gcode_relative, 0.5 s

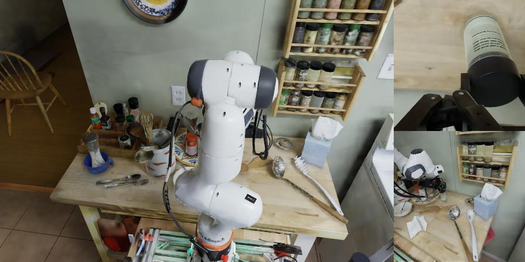R 536 -69 108, 37 1 -93, -4 100 -1, 50. Camera -499 -13 979, 76 11 -64, 14 -99 0

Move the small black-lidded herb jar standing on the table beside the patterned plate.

G91 G1 X0.8 Y0.0 Z-0.4 A-0.3 B-0.1 C0.1 S8.8
